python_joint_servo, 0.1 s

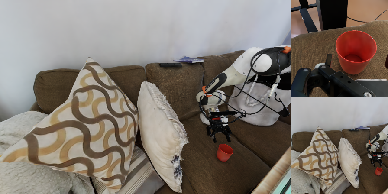R joints -12 77 -3 -82 11 95 2, 340 -53 110, -82 36 -44, 41 91 -2, 88. Camera 138 671 791, 69 -45 -56, -51 -86 6
arm.servo_j([-0.203, 1.341, -0.055, -1.424, 0.200, 1.656, 0.028])
arm.gripper.move(0.088)

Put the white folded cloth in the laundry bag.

arm.servo_j([-0.123, 1.057, -0.098, -1.714, 0.171, 1.839, 0.046])
arm.gripper.move(0.089)
